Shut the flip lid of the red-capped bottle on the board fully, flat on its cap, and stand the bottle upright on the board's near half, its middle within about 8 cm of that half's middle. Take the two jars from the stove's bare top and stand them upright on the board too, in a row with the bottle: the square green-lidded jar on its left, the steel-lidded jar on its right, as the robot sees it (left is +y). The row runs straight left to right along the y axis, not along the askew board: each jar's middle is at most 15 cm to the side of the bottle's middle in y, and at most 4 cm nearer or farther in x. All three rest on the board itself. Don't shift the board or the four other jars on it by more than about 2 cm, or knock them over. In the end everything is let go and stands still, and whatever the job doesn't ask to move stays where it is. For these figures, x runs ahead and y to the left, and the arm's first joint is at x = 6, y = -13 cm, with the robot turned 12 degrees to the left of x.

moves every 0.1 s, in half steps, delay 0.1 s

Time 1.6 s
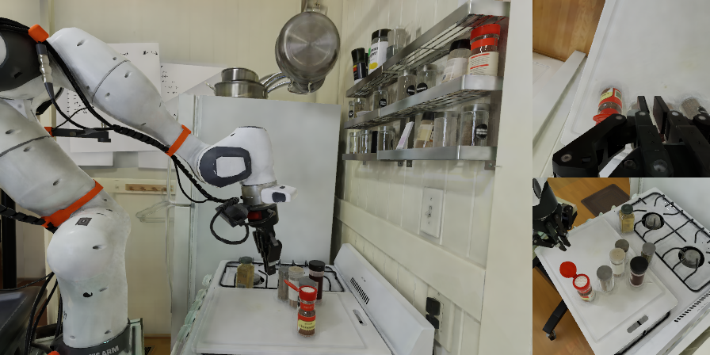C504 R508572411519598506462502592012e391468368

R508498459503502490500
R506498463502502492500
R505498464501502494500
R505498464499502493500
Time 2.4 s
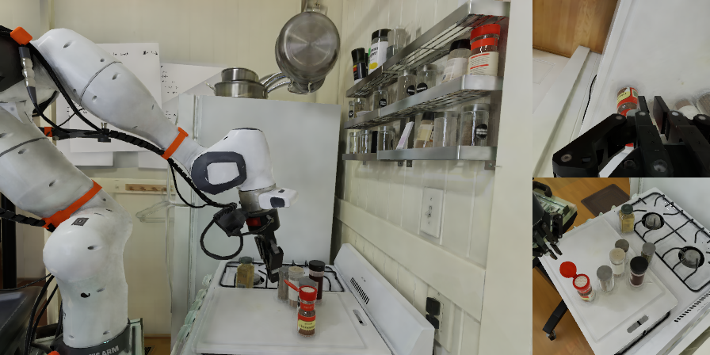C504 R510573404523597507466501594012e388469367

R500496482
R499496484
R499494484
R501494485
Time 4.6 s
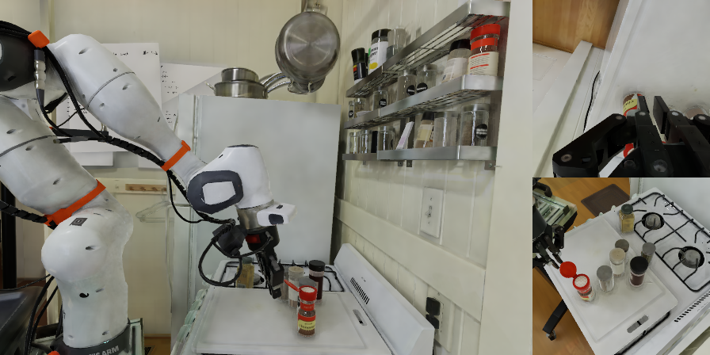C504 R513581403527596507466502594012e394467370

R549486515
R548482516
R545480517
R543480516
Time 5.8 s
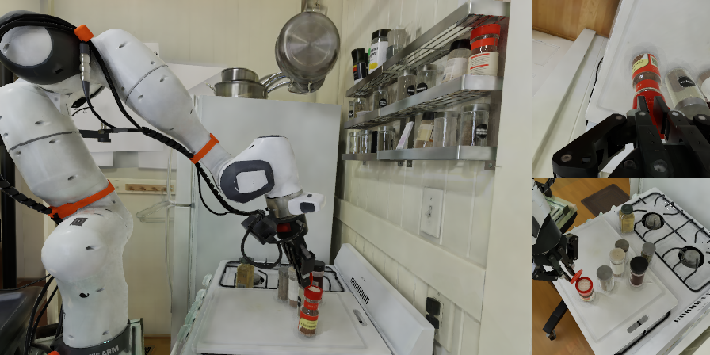C504 R530575406528596506465504594012e409463374

R529532527503500506500
R521534525503500506500
R515528524
R508526523503500506500
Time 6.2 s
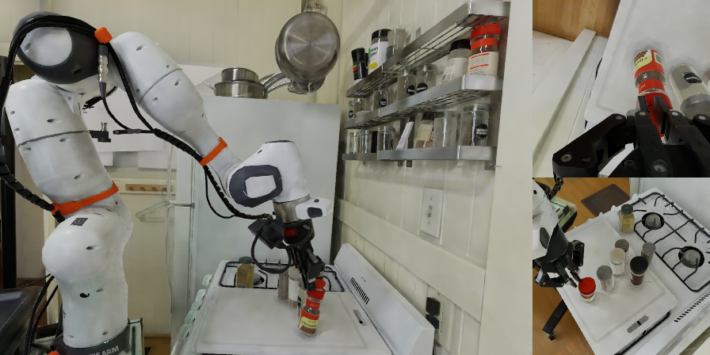C504 R533577406527596506465504594012e414462376

R503524520503500506500
R500524521503500506500
R499512520503500506540
R499500520502500508540
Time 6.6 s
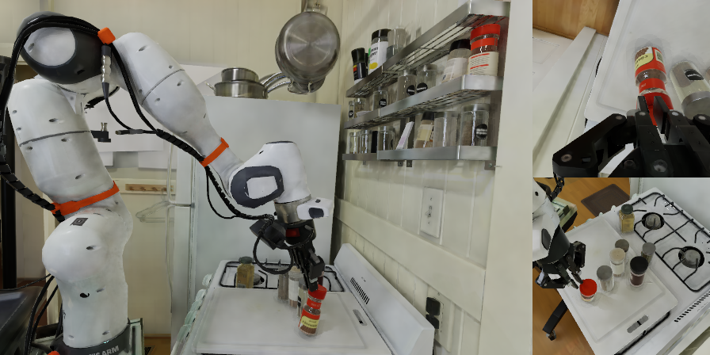C504 R534577407528596506465504594014e415462376

R497500519498490517540
R495500518493480526540
R497498519492472532540
R500500521490470536530
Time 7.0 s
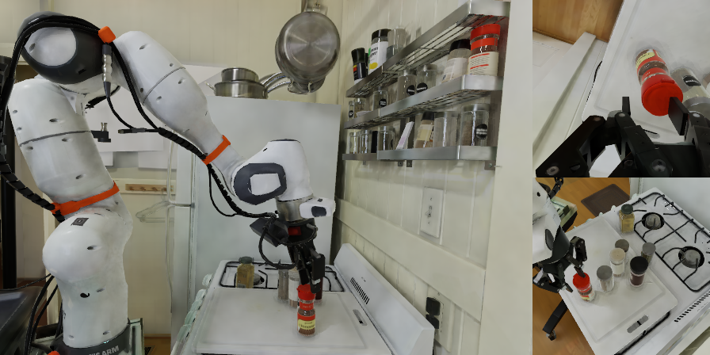C504 R532577406521598504458505591053e416462376

R502502522489468537521
R503504524488468539512
R505504525493478530500
R507506524498488521500
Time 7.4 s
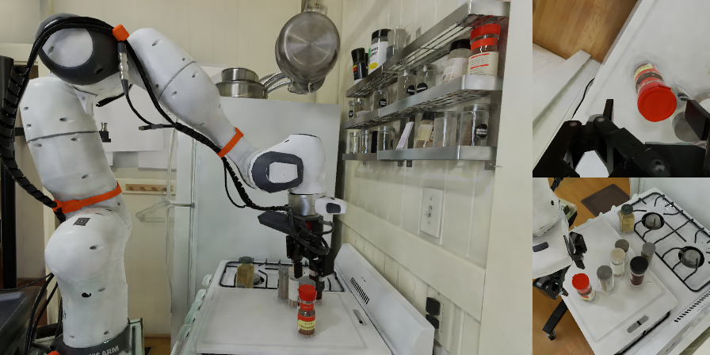C504 R532576406506600500444504583074e421462377

R506506523500494513500
R499506522502498510500
R497504523502498508500
R497502523502500508500
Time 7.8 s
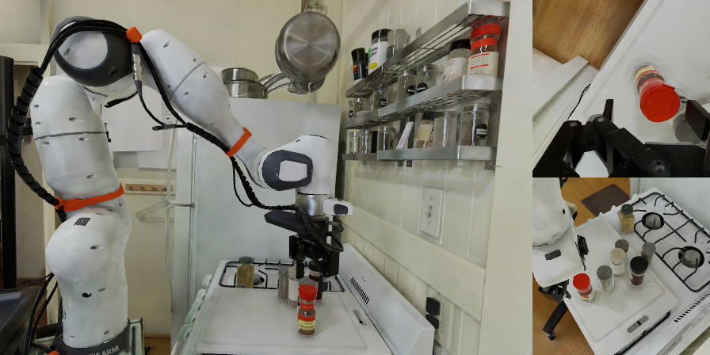C504 R532577406503600499442503582074e425462379

R499502520503500506500
R501502514
R502502505
hold
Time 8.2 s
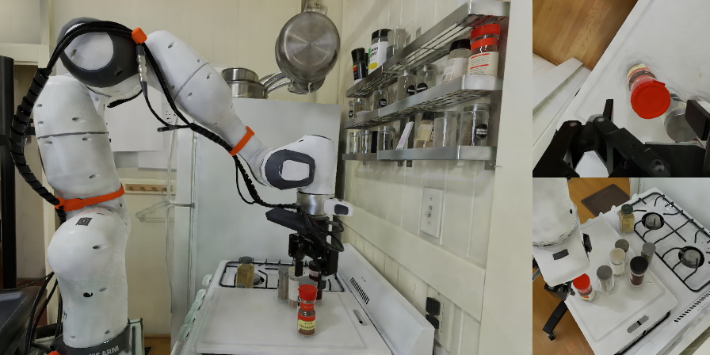C504 R532577409500600500442500581074e427462379

hold
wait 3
R498512504
R496522507
R496528507
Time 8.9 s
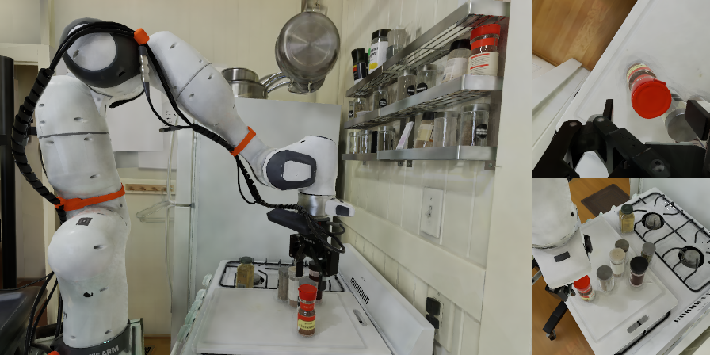C504 R532577409499600500442500582074e428462380

R496532507
R500534504
R500532504
R501530503
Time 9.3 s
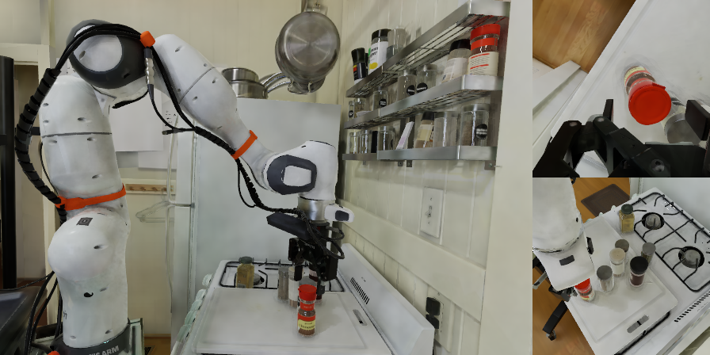C504 R532581409498600500442499581074e429462380

R501530503
R501522503
R501518503
R501512503
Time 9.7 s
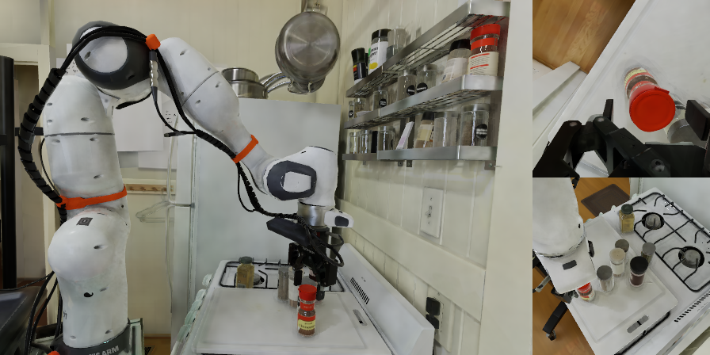C504 R532583409498600500442499582074e431462381

R500510504
R500510504
R500510504500500496492
R499510502500500496492
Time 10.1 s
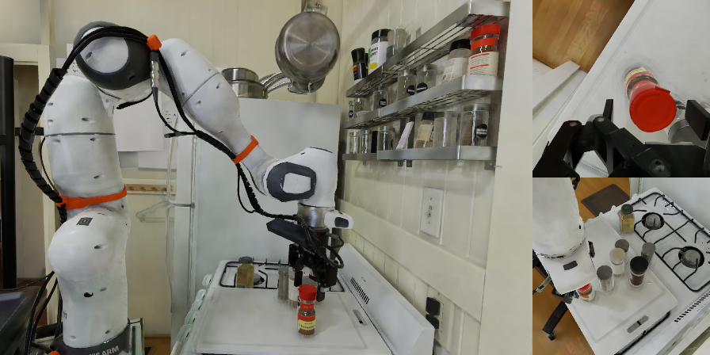C504 R532584410499600500442499581073e431462381

R499508502501500498485
R499504502501500498492
R500502500500500500460
R500500500500500500460
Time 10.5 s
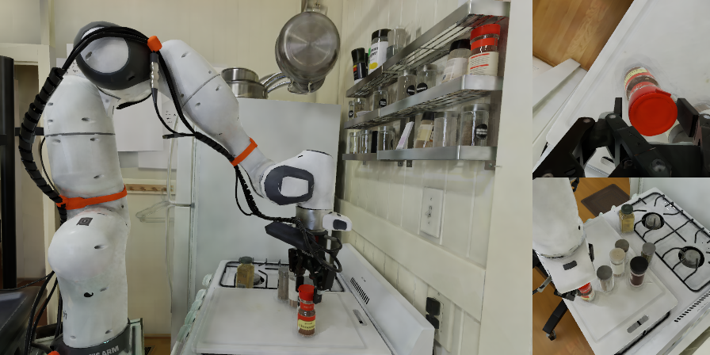C504 R532585410500600500442500581055e431462381

R500500500500500500460
R500500500500502500460
R500500500500502500460
R500500500500502500460
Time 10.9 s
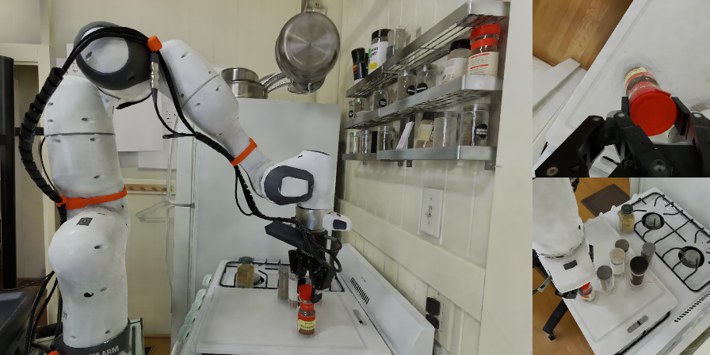C504 R532585410500600500442500581045e431462381

R493478501
R486456501
R456448502
R427446502
R414452500
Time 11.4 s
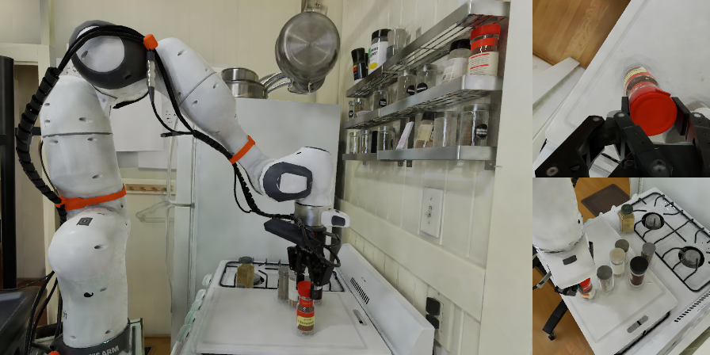C504 R529582411500600501441500581045e427462380

R401464504
R393472509
R397480511
R399482524
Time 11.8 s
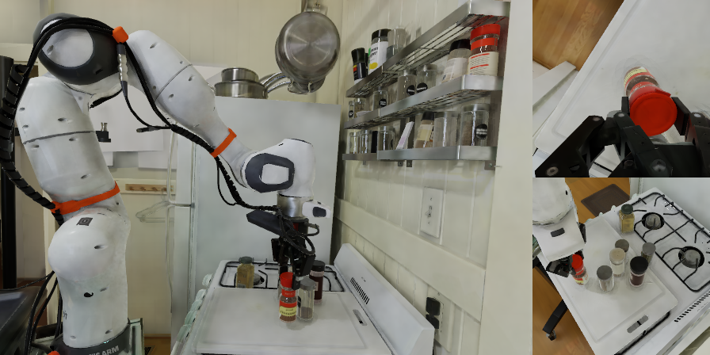C504 R517579413500600501441499581045e415462376

R402482536
R410482541
R417492546
R426500545
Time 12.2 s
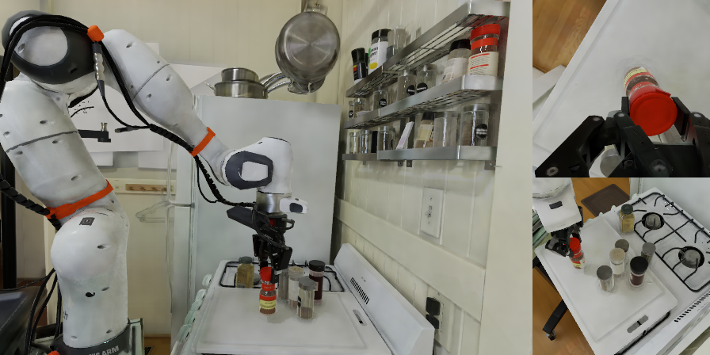C504 R505578420500600500441500581045e406463373

R436504541
R448504534
R465510522
R480516512
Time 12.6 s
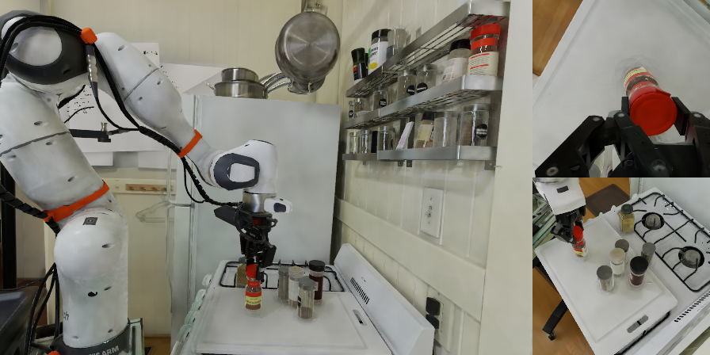C504 R497581425499600500441500581045e403464372

R489518508
R493518505
R495516509
R497516510
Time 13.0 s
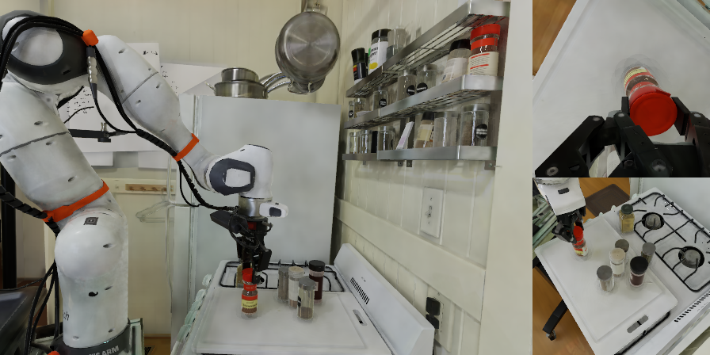C504 R495584425500600500441500581045e403464372

R497516510
R497516510
R497512510
R499506511
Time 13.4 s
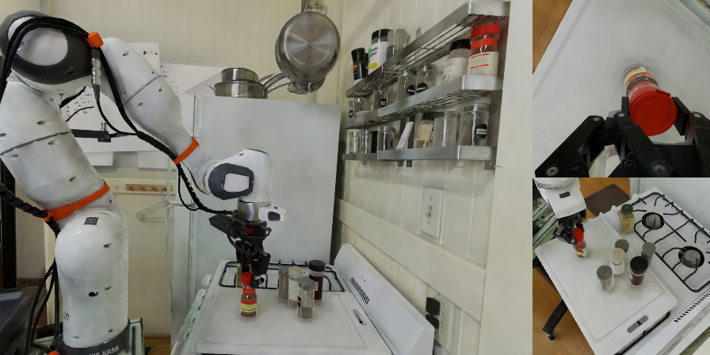C504 R495586425500600500442500581045e404464372

R498506508
R498506508
R498506508
R498506508
R496506507
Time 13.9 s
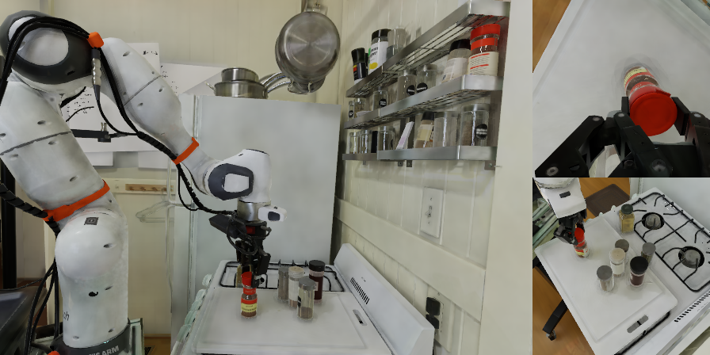C504 R495586426501600500442500581045e404464372

R497506505
R496506503
R497506501
R497506501
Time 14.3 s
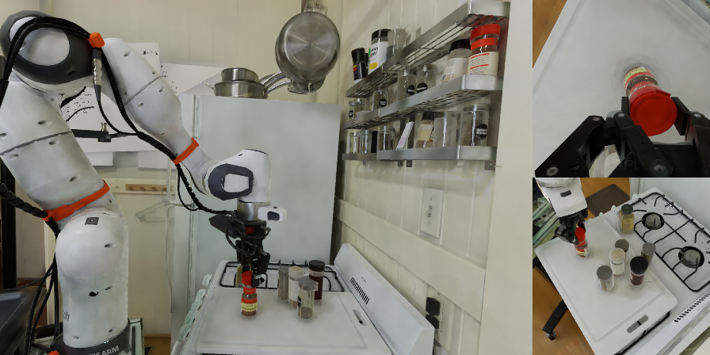C504 R495586427501600501443500582045e404463372

R498502499499500502530
R500500500499498502530
R500498500499498502530
R500496500499500502522
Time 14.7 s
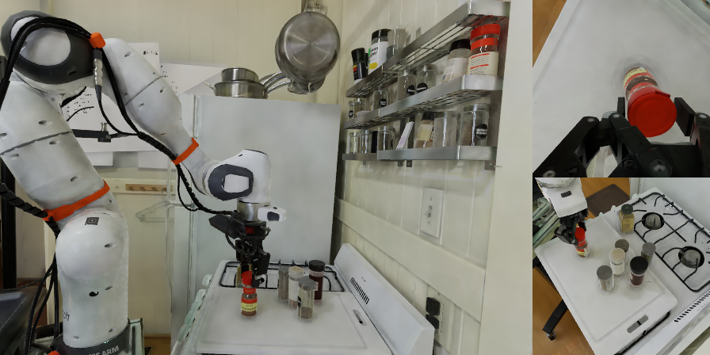C504 R495587427500600500442500582062e405463373

R504466500500500500512
R506440501
R501412528
R495394552
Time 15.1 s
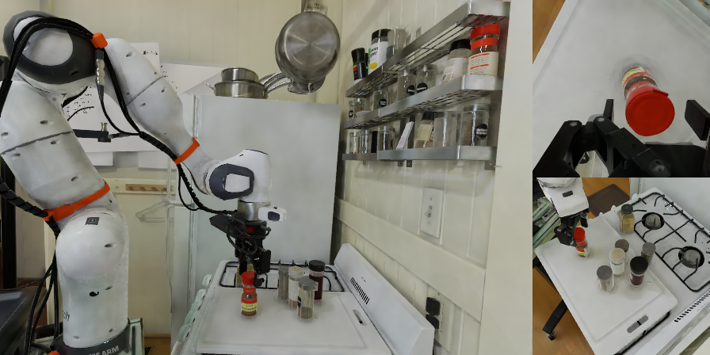C504 R495584428500600500442500582074e405463372

R487414575
R484446586
R484474582
R488494582
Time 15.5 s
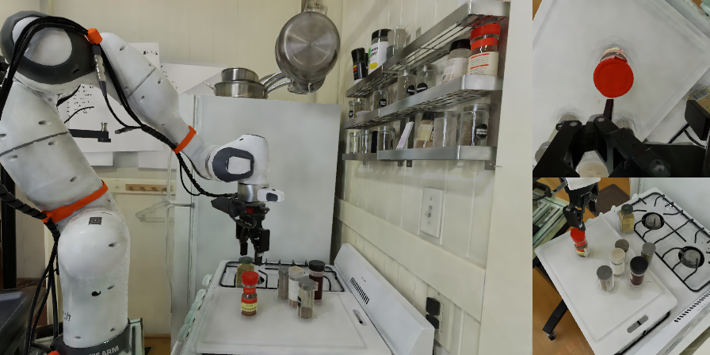C504 R493575440502600501442500581074e404464373

R493502587
R500504586
R501506591
R504508595
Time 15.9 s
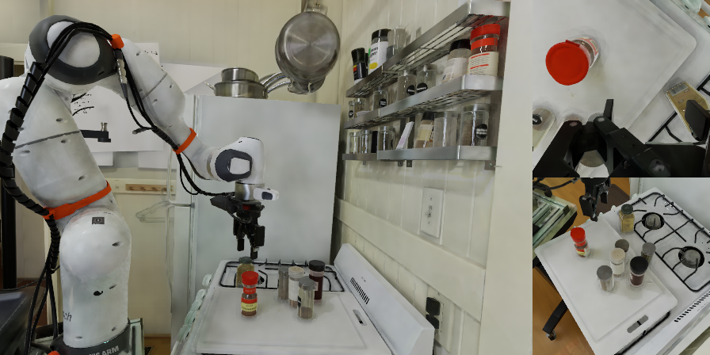C504 R490578453501600500442500581074e410462378

R503506592
R503510592
R504510586
R507510576
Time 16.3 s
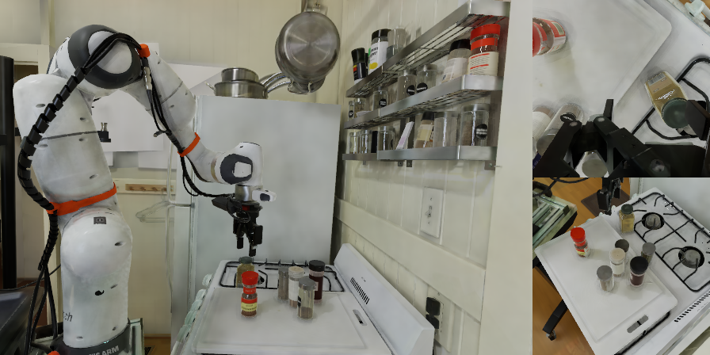C504 R488581466500600501442500582074e417462384

R511508565
R514510546
R518512530
R519512519
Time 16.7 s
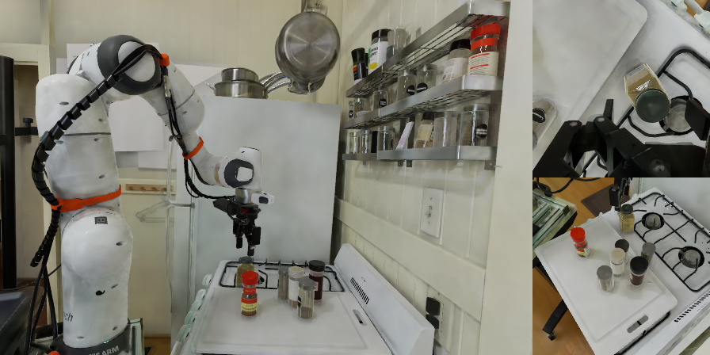C504 R487584474498600501443498582074e423462390

R519508512
R518506509
R518502509
R519502508
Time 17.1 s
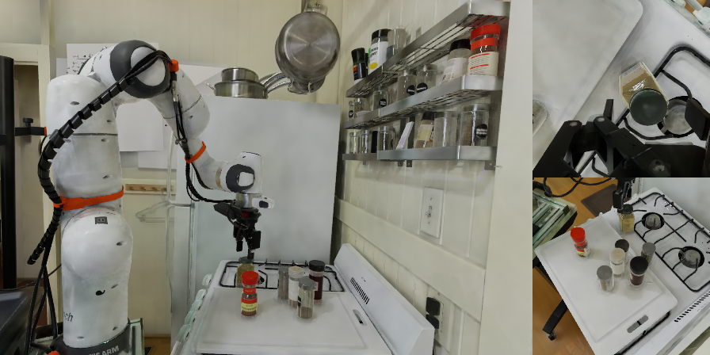C504 R487588476498600501443498582074e426463392

R519502508
R518498505
R519492503
R520488501
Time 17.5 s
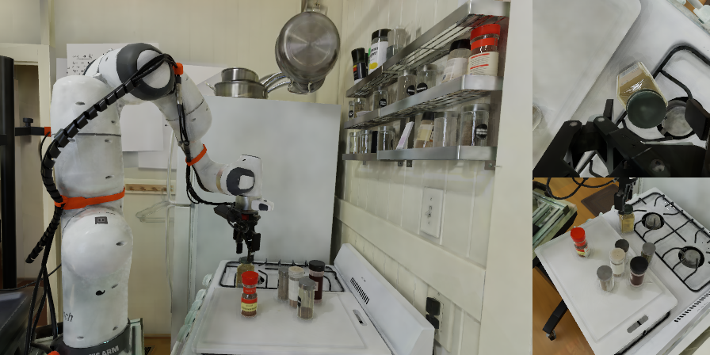C504 R486590477498600501443498582074e427463393

R518486500
R519484499
R519486499
R515486497
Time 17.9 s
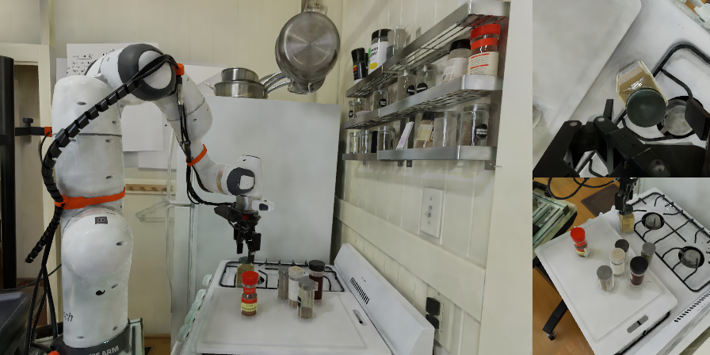C504 R487589478499600501442499582074e428463394

R512490495
R506494492
R505498491
R502498492
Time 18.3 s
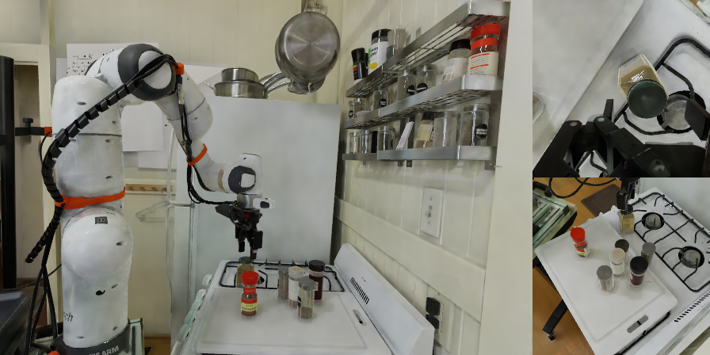C504 R489588478500600501442500582074e428463394

R501498494
hold
hold
hold
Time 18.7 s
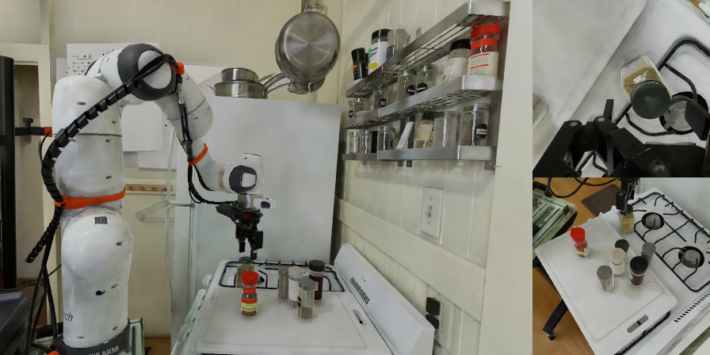C504 R489588477500600500442500582074e428463394

hold
R498510504
R497520505
R496522507
R496528507
R497530510
R499530511
